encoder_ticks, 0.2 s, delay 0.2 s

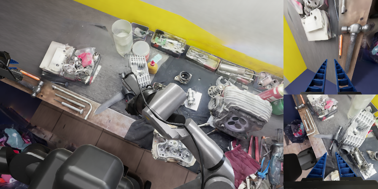R joints -115 -66 67 -100 61 -77 94, 361 -22 196, 13 43 -90, 91 -41 -6, 28. L joints -105 131 -93 -95 -69 -72 15, 306 566 126, 45 2 -90, -89 5 -44, 21. Camera 182 -132 1004, 26 11 -96, 41 -91 0
735,1298,2814,905,2737,1166,3113,28,857,3540,986,963,1267,1234,2214,21

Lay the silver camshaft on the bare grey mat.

742,1283,2816,928,2746,1160,3118,29,857,3540,986,963,1267,1234,2214,22
